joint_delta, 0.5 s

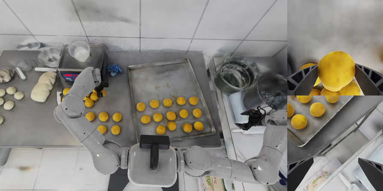R joints -24 10 22 -63 29 1 89, 284 -607 155, 27 34 -90, 79 -61 0, 89. L joints -37 -48 70 -74 -50 14 -60, 464 391 79, -1 0 -100, -98 -21 1, 66. Camera -14 49 1135, 41 1 -91, 5 -100 1

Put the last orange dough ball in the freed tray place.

R500500500500500500500501 L454511503410502550527498
